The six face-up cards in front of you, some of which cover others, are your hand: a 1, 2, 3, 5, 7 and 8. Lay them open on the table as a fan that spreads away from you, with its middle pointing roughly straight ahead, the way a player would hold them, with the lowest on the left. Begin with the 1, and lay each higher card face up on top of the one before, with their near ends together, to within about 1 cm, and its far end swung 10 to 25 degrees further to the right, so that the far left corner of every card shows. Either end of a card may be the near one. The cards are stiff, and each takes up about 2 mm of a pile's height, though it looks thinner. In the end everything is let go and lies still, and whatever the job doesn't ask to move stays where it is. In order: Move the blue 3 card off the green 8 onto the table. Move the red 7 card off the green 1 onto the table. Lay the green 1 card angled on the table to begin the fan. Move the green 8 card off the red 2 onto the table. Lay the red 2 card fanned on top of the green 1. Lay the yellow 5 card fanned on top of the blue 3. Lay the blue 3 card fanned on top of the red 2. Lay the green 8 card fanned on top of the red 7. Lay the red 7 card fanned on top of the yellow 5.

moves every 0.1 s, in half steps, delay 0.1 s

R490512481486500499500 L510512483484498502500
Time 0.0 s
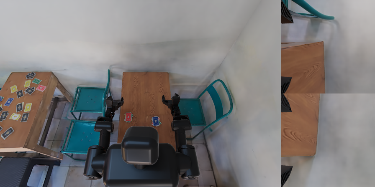C559 R552772417486525596599501514094e563771275 L441779415515529595599499485095e427772274

R478524462472502497500 L521522466466496503500
R460526444459502494500 L539520450450494505500e512494559
R449532429447500495500e492492557 L548526439438494506500e538486595
R446528425445500496500e480488576 L554530438450492505500
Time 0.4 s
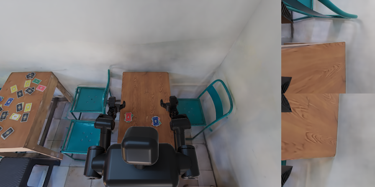C559 R547780406489551585599502512094e561771278 L445788406509558581599498490095e430772280

R476508462471500495500 L537510468478492500500
R492490499 L517500492
R504498502 L498496502
hold
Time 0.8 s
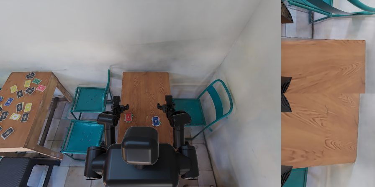C559 R542783399490566575599502512094e559770287 L451790400506570572600498494095e438771288

hold
hold
hold
hold
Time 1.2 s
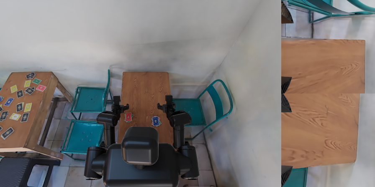C559 R542783399490566575599502512094e559770287 L451790400506570572600498494095e437771288

hold
R488510483488492497500 L501504492492514501500
R478522466473484495500 L502510484484526502500
R480538438453478489500e619442582 L489518471471538509500e329436574
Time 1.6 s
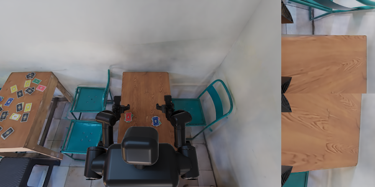C559 R539784398488568572599502515094e563769289 L453791399510571569599497489095e431769290

R467550411434474485500e615422603 L492522461459550514500e311394598
R458562384417482478500e635392617 L500528446444546520500e354376623
R460570363401492474500e651350637 L499536432433534529500e411370636
R481582353392508471500e639328641 L507540427426502528500e450380622
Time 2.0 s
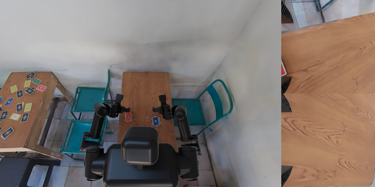C559 R528787391481579558596504526094e575761299 L457794392520584550594498465095e409758304

R512600344386526463500e610326634 L507540429425474530500e473388607
R550604360395536458500e575354605 L499540434431456529500e477396587
R569592390415538458500e542388576 L494540440438446526500e481406570
R558558438451528469500e519430544 L490530461458456520500e489434545
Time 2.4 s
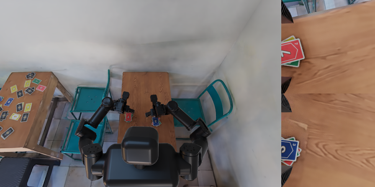C559 R519797372490599514598507518094e588742316 L463799382509598516598495480095e404743319

R522524482484510486500 L498516482481474512500
R499506494 L505506489490484505500
R500504498 L507506491494492501500
Re509476509 L506502495e497482508
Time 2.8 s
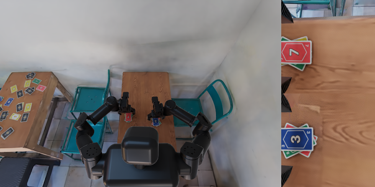C559 R524802367501600499600499509094e590735321 L463802378500600501600500500095e403735324

Re509476509 L504500496e495484509
R506500501
hold
hold
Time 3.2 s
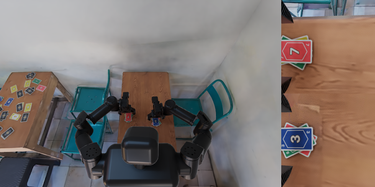C559 R524802367501600499600499509094e591733323 L463802378500600501600500500095e402733325

hold
hold
hold
hold
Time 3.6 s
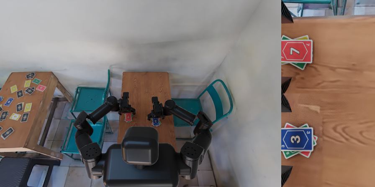C559 R524802367501600499600499509094e591732323 L463802377500600501600500500095e402733325

hold
hold
R502518496500502500471 L504512496500498500470
R503538494500504500471 L505522491500498500470
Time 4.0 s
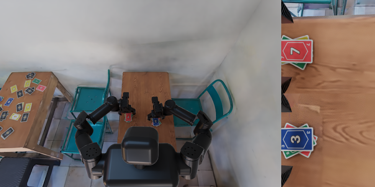C559 R524802367501600500600499509093e591732323 L463802377500600501600500501093e402733325

R505538489500502500475 L505528489498498500475
R503526494500500500488e507480509 L505528491498498500487e497482508
R500512498e506468516 L504524496e493472513
R504504502 L492514503
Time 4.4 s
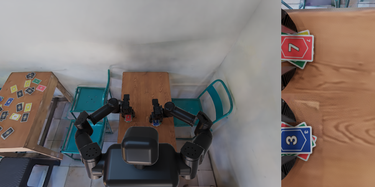C559 R524808365500600500600500507065e592732322 L465808375501600499600499502065e402733325

R502502500500500500491 L496508502
R502504500500500500491 L498506502
R502502500500500500483e501478512 L500504502502500500491e497478510
R500500500500500500486e501474514 L500504502502500500491e495472513
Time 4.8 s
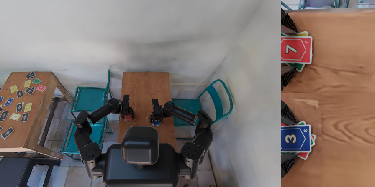C559 R524809366500600500600500507058e592729323 L465809375500600500600500502065e402731326

R504500500500498498489 L494500503500502502482
R502502496498500498494 L496500500500500502485
R502494496498500498494 L496500500500500502488
R502484498500500498494 L498502498500500502492e499482508
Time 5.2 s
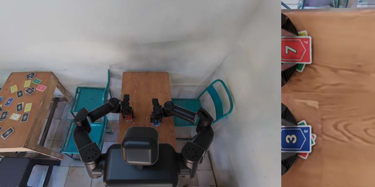C559 R524808366500600500600500507052e592726325 L465809376500600501600500502053e401727328

R500474502502500500504e507468509 L498494498500500500494e497474508
R500470502e507462511 L496484498500502502494
R502482504 L496476500500500502494
R500496500 L500470502500500500504
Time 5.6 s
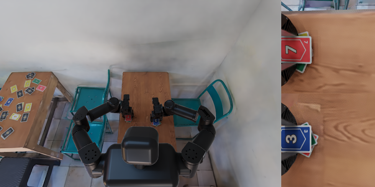C559 R524803366500600500600500507052e594721326 L464807375499600500600501502052e400724329

L500480504
Re498492504 L501490506e499484506
Re498492504 Le498486504
L498498502
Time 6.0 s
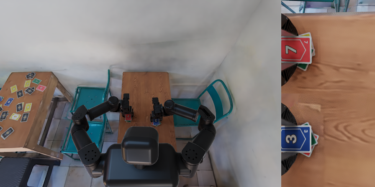C559 R524803366500600500600500507052e594721327 L464804375500600500600500502052e399722329

hold
hold
R483500512498498500500 L498500478500508500500
R464500526 L495500454500518500500
R442500546500496500500 L492502422500528500500
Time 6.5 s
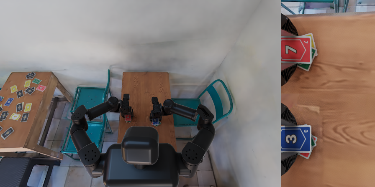C559 R522803367500600499600500508052e590720329 L464803373500600500600500498052e398721328

R431500555502494500500 L490504403500536500500
R433504553e416486543 L492510402500534500500e465488475
R443510548500496500500e419484534 L495514414498530500500e474490481
R462514540 L493514436500524500500
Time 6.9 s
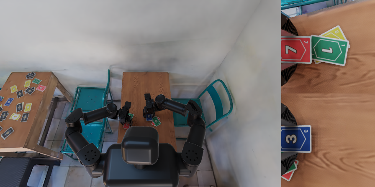C559 R508804377500600500599500511052e576720336 L462805355500600500597500475052e391720323

R471514531 L495516452500518500500
R484516520 L497518466498510500500
R489514513 L500518478498506500500
R497514506 L497518488
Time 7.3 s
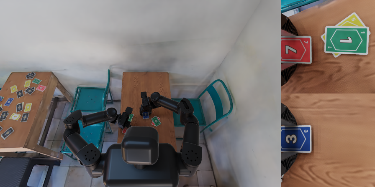C559 R502807382500600500599500512052e566720339 L461807347500600501594500465052e388720321

R500516500 L499516494
R502510498500498498514 L500510498500500500514e503490506
R500504498500498498513 L500504498500500500513e501486508
R500492500500498500510 L498496498500502502510
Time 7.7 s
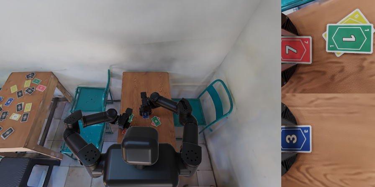C559 R502809382500600500599500513057e564720339 L461810346500600500593500464058e388720321

R502484500 L500484500
R519474490500492500500 L504474522
R538470478500484500500 L507470546
R560480462502474500500 L508480580502502500500
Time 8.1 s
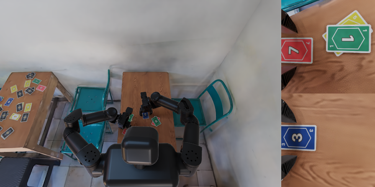C559 R504806380501600499599500517064e568719339 L461806347500600499593500463064e390718323

R573492450502466500500 L510492597
R571498450500466500500 L510498594502502500500
R564498455500470500500 L511498583
R549498467500478500500 L507498566
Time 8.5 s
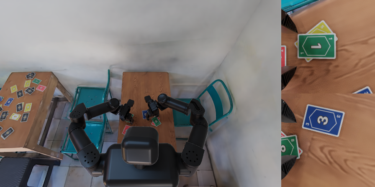C559 R518804371501600500592499539064e581716335 L464805364500600500592500461064e398715330

R538498474498484500500 L505496552502502502500
R522498484500490500500 L501498532
R515498492500494500500 L502498520
R506498497 L501500510
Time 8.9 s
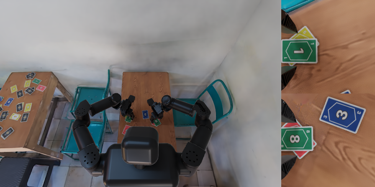C559 R525804366501600500587500548064e588715332 L465805373500600500592500460064e404714334

R504498502 L503498506
R502498504
R502498502
R502498502
R502498504
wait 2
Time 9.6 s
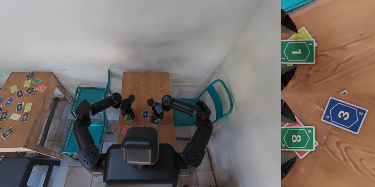C559 R526804366500600499587500549064e588715332 L465805374500600500592501460064e405714335

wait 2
R498514500 L504516500500496500500
R498530500 L508530499500494500500
R495530494 L505532493
R495522494 L501524494
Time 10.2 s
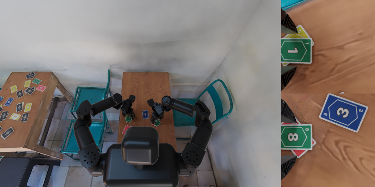C559 R526807366501600500587499549064e587716332 L466808374500600501593501462064e406716335

R496512496 L500514498
R498508496 L500508498
R498506498500500500492 L500506498498498500492
R496506498500500500492 L500506496498500500492
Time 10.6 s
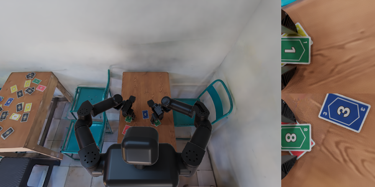C559 R526809366501600500587500549063e587717332 L466810374500600501593501463064e407717335

R496504496500500500484 L499504494500500500483
R498502496500500500487 L501504494500500500485
R498502496500500500490 L501504494498500498488
R500502496500502500494 L499504492498500500492
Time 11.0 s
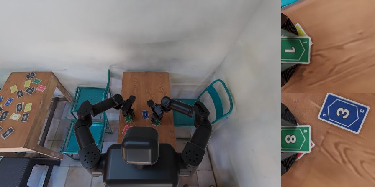C559 R525809366500600500587500550052e587717332 L466809375500600502593501463053e407717335

R502492496498502500494 L497496492498500500494
R502484496498500500494 L497488492498500500494
R500476500500500500504 L498478496498500500494
R500472500 L498472500500500500504
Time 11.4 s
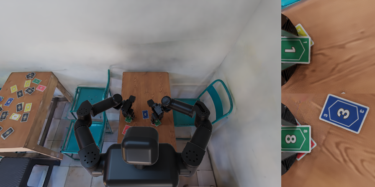C559 R525806366500600499587500549052e587716332 L466807374500600500593500463052e406716335

R500484500 L498482500
R500494500 L498494500
hold
hold
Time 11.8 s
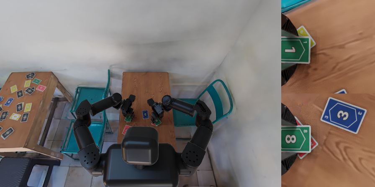C559 R525804366500600500587500549052e589715332 L466805374500600501593500462052e405715334

hold
R505500485500514500500 L511498489500482500500
R509500473500528500500 L522496478500466500500
R515504452500542500500 L536500458498452500500
R516504438498554500500 L547502449498438498500
R517504430498558502500 L552504440498434498500
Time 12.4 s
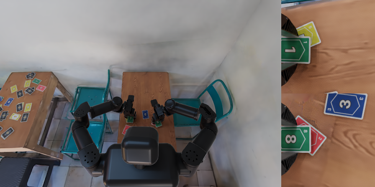C559 R528803361501600501597499525052e596716326 L471804370499600501600501493052e402718332

R515502432498556502500 L552504438498436498500
R514508436498550502500 L548508443498444496500
R510512445498544500500 L545512451498450498500e523520506
R508514457498534500500 L534514462498462500500e527506513
